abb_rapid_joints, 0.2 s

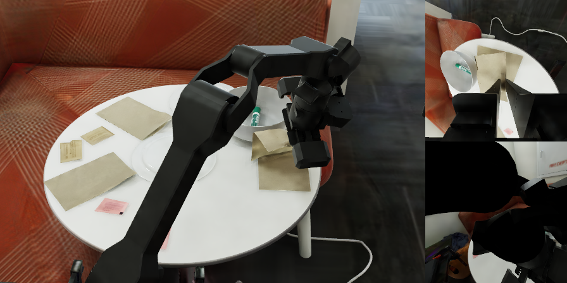R joints -38 133 112 -54 -17 42, 434 -271 119, 37 9 -93, -91 -19 -38, 6. Camera -437 -162 790, 79 5 -62, 6 -100 0
MoveAbsJ [-37.8,133.3,112.2,-54.4,-17.1,42.4], vmax, fine, tool0;
g_MoveTo 6.3;

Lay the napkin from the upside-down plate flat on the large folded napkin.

MoveAbsJ [-38.6,132.7,108.7,-52.0,-16.8,41.5], vmax, fine, tool0;
g_MoveTo 0.0;
